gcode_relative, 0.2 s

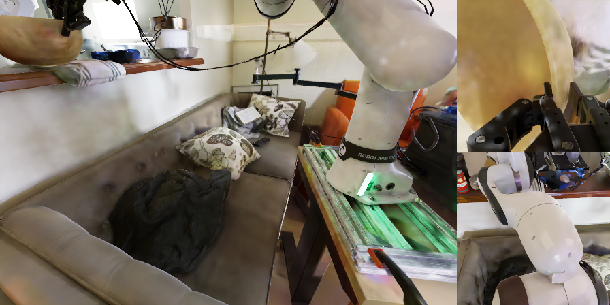R 910 -134 733, 68 -10 -73, -72 10 -68, 25. Camera 319 483 681, 10 -86 -50, -99 -12 0

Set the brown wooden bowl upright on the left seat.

G91 G1 X-16.5 Y1.8 Z12.5 A0.2 B1.0 C-0.1 S0.2
